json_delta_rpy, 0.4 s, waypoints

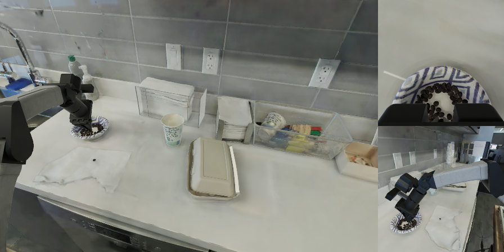R 537 226 35, 53 22 -82, 38 -92 0, 5. Camera 53 -374 564, 75 24 -62, 32 -95 2

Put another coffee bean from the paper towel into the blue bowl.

{"arm": {"position": {"x": -0.1, "y": 0.0, "z": 1.0}, "rotation": {"roll": 0.2, "pitch": -0.5, "yaw": 0.0}, "grip": 0.23}}
